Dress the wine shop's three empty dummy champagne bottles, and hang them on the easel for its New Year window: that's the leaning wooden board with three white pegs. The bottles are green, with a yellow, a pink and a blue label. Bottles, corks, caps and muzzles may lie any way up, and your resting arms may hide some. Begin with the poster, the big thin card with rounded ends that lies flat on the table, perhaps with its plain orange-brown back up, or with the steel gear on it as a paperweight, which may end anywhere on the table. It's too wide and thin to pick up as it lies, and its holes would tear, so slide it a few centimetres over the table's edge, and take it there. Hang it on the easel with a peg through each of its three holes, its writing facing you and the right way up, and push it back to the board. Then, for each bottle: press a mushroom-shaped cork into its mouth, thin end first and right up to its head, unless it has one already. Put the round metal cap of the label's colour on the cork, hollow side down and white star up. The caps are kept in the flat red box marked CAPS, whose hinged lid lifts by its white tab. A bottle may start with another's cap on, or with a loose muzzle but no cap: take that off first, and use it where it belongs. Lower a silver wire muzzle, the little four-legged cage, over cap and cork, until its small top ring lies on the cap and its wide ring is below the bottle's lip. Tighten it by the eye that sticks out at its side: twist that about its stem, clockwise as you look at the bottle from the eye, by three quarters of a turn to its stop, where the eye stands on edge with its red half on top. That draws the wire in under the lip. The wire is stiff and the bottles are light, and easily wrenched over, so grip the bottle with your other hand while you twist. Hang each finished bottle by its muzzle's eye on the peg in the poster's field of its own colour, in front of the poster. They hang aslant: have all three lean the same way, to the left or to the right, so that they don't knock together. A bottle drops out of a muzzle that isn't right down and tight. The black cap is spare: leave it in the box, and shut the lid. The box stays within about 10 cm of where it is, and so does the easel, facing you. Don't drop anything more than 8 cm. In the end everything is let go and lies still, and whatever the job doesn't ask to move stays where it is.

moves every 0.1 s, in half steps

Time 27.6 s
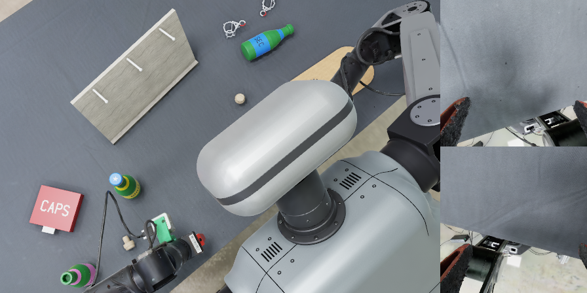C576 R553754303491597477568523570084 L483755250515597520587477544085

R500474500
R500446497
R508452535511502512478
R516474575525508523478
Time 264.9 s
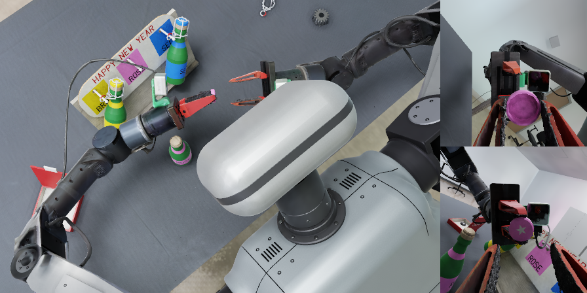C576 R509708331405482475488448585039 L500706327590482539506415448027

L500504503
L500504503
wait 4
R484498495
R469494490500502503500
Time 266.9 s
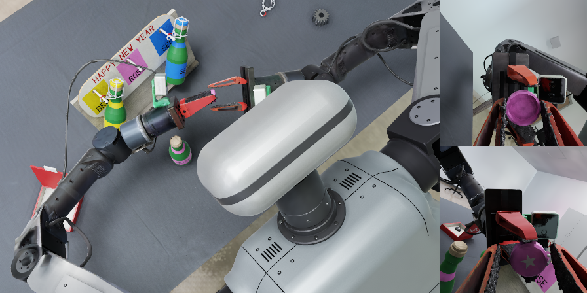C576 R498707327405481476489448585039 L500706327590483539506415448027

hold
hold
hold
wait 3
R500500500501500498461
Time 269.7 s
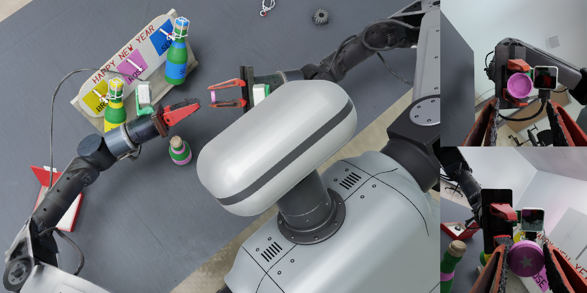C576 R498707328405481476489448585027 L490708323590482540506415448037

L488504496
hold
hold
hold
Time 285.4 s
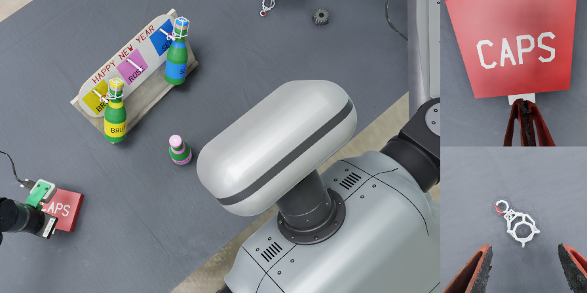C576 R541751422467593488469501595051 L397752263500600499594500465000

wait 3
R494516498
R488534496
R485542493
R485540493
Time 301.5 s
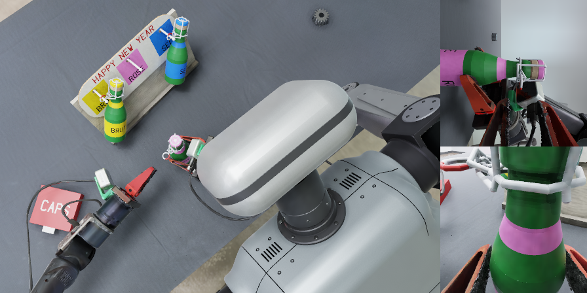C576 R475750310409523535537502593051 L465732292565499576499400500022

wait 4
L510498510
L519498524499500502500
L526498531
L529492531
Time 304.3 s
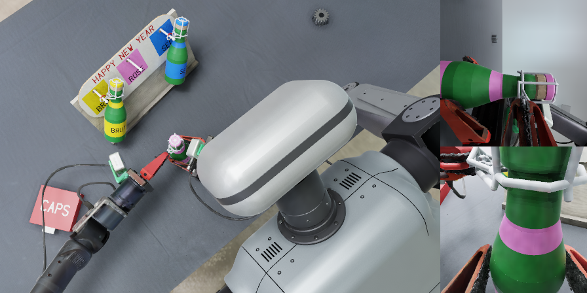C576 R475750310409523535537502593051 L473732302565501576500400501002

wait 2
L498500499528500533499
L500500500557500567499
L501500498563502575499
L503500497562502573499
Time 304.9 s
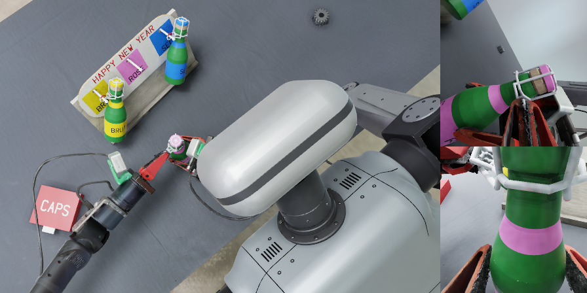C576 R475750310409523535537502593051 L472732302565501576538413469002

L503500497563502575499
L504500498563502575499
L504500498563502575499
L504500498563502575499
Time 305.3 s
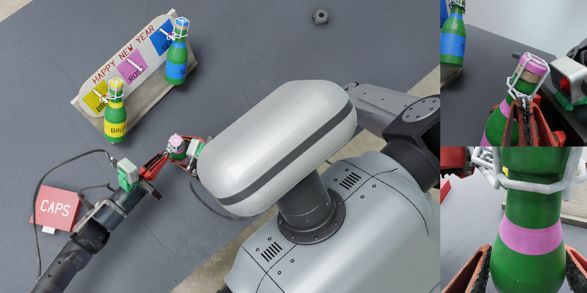C576 R475750310409523535537502593051 L472733302565502576573471438002

L504500498563502575499
L503500500563502575499
L501502498563502572499
L501502498563502572499
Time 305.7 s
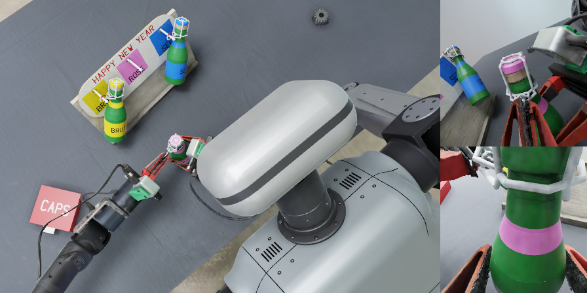C576 R475750310409523535537502593051 L471732303565502576568545441002

L501502498563500575499
L501502498563500575499
L501502498562502573499
L501502498562502573499
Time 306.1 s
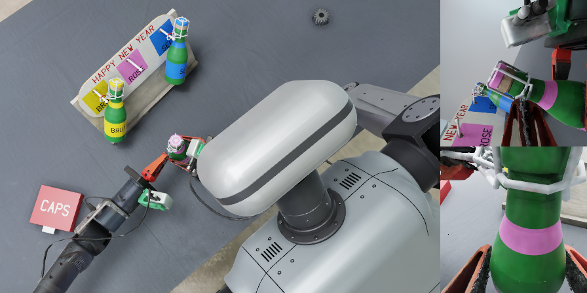C576 R475750310409523535537502593051 L471732303564502577518597482002

L500502500563502575499
L500502500563502575499
L500502500563502575499
L500502500564502573499
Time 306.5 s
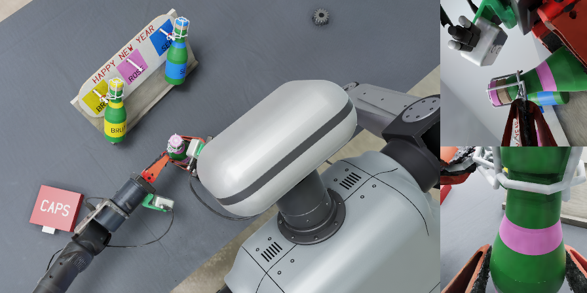C576 R475750310409523535537502593051 L471731303564502577462588529002

L500502500564502573499
L500502500563502575499
L500500500563502575499
L500500500565502576499
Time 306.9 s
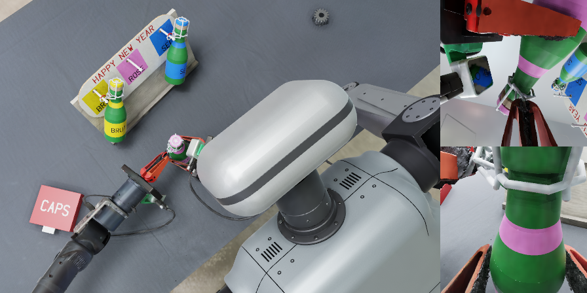C576 R475750310409523535536502593051 L471731302564501577429541558002

L501502498565502576499
L503502500563502575499
L502500501536502542499
L500500500508500509499
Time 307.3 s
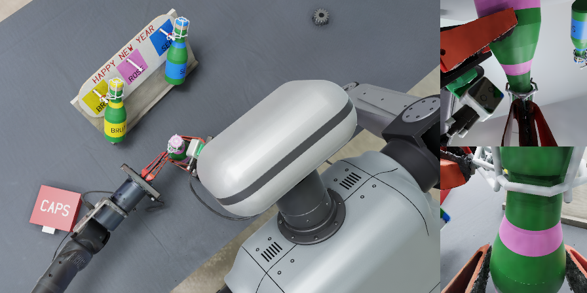C576 R475750310409523535536501593051 L472731302564501577425481563002

hold
hold
L500502500502500501521
L500502500502500501521
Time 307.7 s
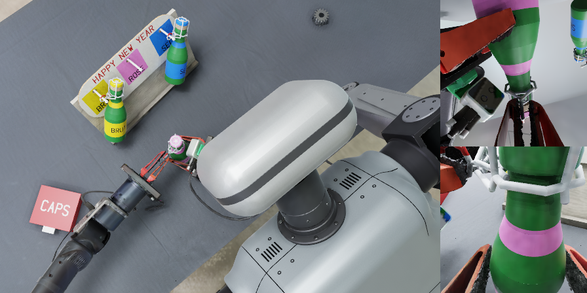C576 R475750310409523535536501593051 L472731302564501577425480563014

L500502500500500500514
hold
hold
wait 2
L495500493
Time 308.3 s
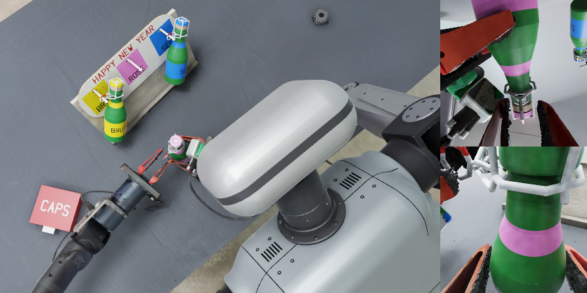C576 R475750310409523535536501593051 L472731302564500577425480563022

L490500487
L481500479
L473502470
L468504466
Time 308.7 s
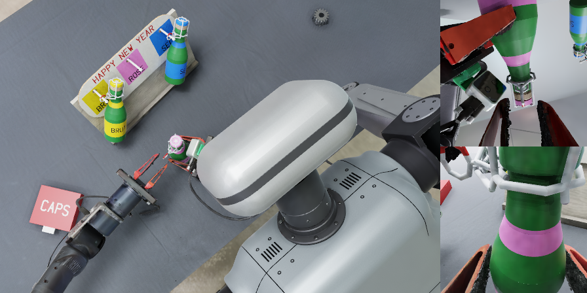C576 R475750310409523535536501593051 L469730298565499576426479563022

L468504466
L478504480
L489504491
L498502496
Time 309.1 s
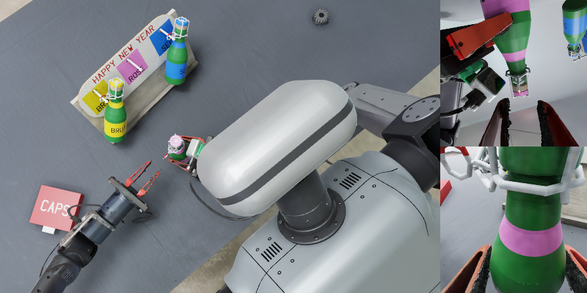C576 R475750310409523535536501593051 L466730295564500577425479563022

hold
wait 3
R502494501 L495496493484496485500
R500488500 L489494488470492470500
R500484500 L484492482461486466500
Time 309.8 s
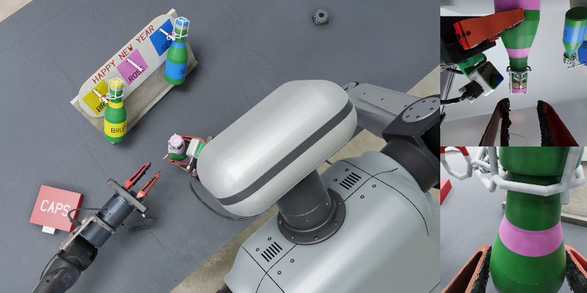C576 R475750310410524535537503593051 L465730293562502578422499562022

R499478502 L481492479456484462500
R497474503 L481490476456484459500
R497472503 L481490476459484459500
R496472505 L482490478459482459500
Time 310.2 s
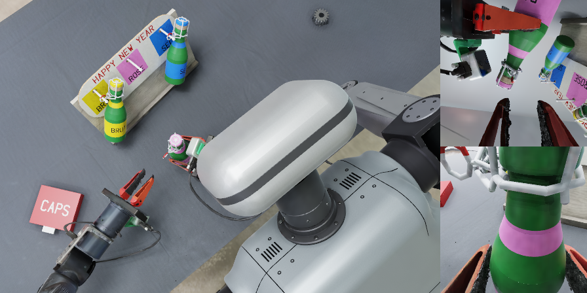C576 R475748309410525535537503593051 L461728290555509583422542547022

R495472506501500506490 L482492478458482460500
R494470511497500507490 L483490476459480459500
R494468513495498509490 L481488476460480460500
R494464521494500511490 L483490476462480461500
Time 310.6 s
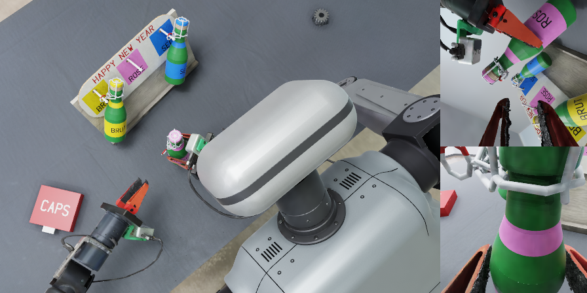C576 R475744310409524534536507593051 L459727286549518585435573522022

R495464525492500509490 L482490478465480464500
R494462526491500511490 L484488479466480462500
R493460531491500511490 L484490479467480465500
R492464535490500510490 L485490480468478464500
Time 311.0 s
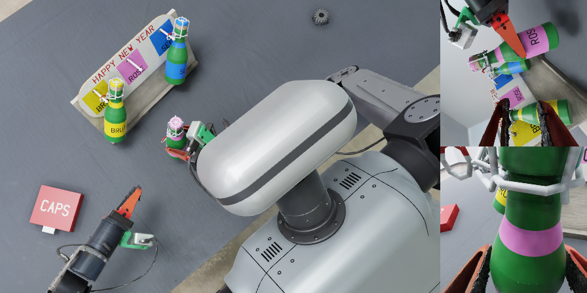C576 R474740314408523532537518591051 L456726282543527586458590493022

R491466536490500510490 L485490480471478466500
R491470539491500508490 L485490477461472463500
R491472539489500507490 L485490475451466462500
R493474541489502507490 L486484473460466457500
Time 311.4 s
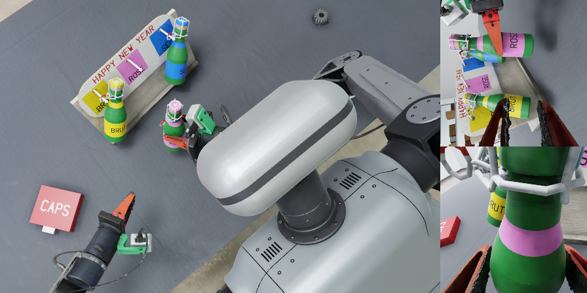C576 R473736321408523530537531588051 L453725277535542584495590457022

R492474542491502508490 L486482473471468453500
R490478541491502505490 L486490473470466455500
R489482542489504504490 L486492473466464457500
R486482543491504505490 L490488474469466462500
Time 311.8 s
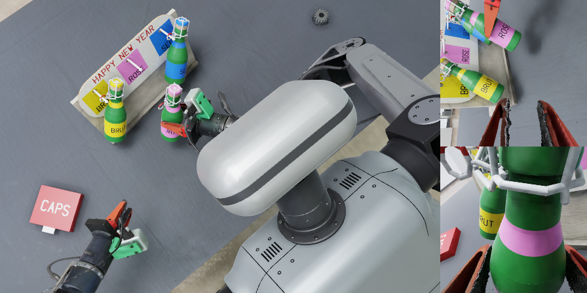C576 R472735327408525530538541583051 L451724272530549582532576443022

R484484541492504504490 L490488474469466462500
R484486541493504502490 L490490474471466463500
R481486539493502502490 L489490476471462463500
R479486535495502503490 L492490475472462464500
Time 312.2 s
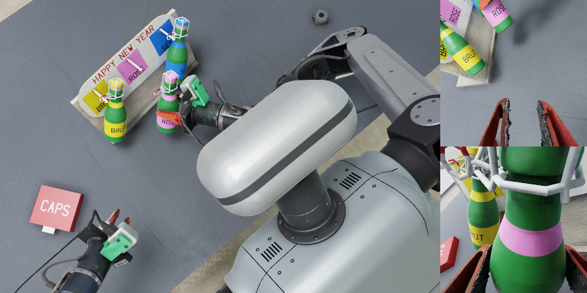C576 R469734334409528530540549577051 L450723266524560576570543444022

R481486533495502503490 L493490477474462466500
R481488526496502502490 L493492474474462466500
R483488525499502502490 L493490474475462464500
R483486517499500502490 L493490477475462467500
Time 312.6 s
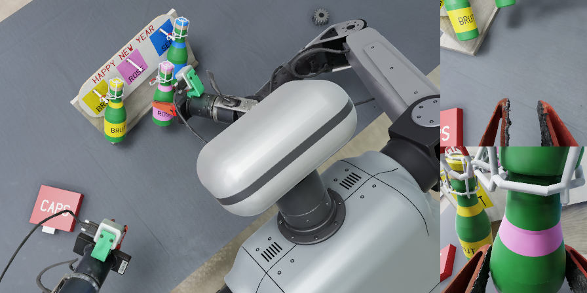C576 R467735338410530531543552574051 L449722261521568570592511462022

R484486513 L495492478477464471500
R487486510 L499494489489480486500
R492488506 L498496496
R496490502
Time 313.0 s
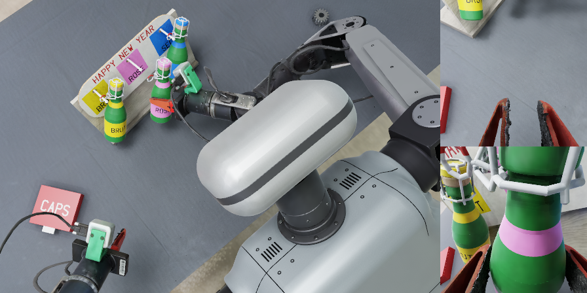C576 R466734340410531531543552574051 L449721259519571568596499474022

R496490502
R494490501
R494490501
R496492502
R499494502
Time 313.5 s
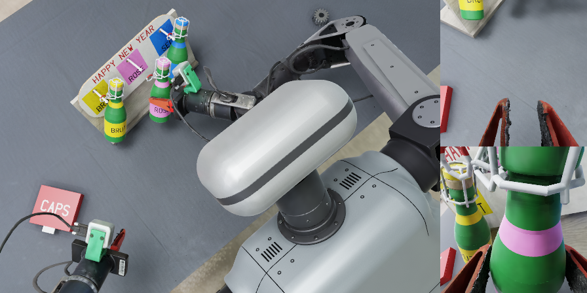C576 R465733340409530530542552574051 L449721258519571568596499474022

hold
hold
hold
R488502511
R476504519
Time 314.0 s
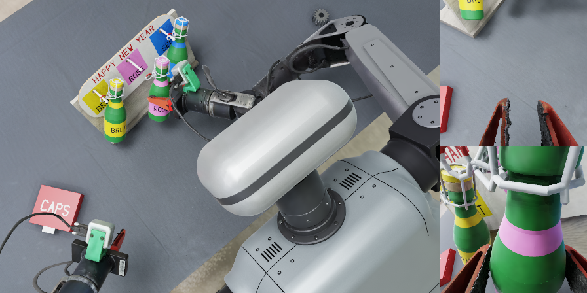C576 R464734342409529531542552575051 L449721258519571568596499474022

R478504521
R482500509
R491500498
R495500496
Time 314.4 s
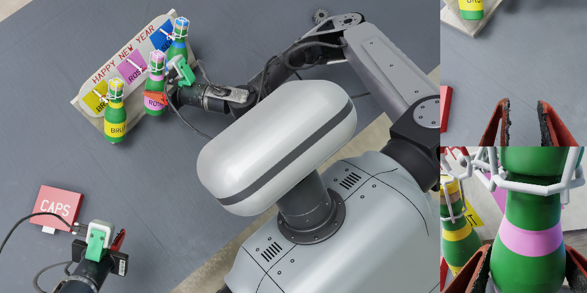C576 R462734345410529531542551575051 L449721258519571568596499474022

R497502495
R498502496
R499500494
R499500494
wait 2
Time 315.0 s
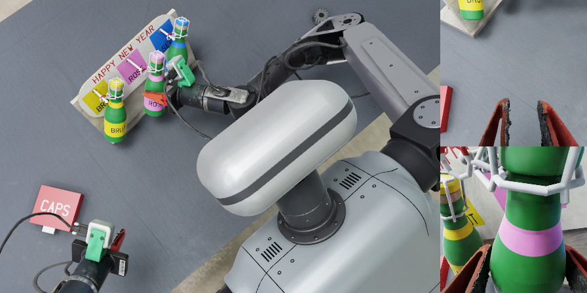C576 R462734344409529531542552575051 L449721258519571568596499474022

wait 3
R496502502
R493502505
R492502506
R491502508
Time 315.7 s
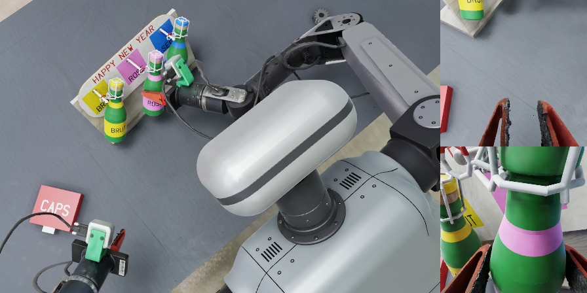C576 R461734345410529531542552574051 L449721258519571568596499474022

R491502508
R489500507
R488502508
R486504511
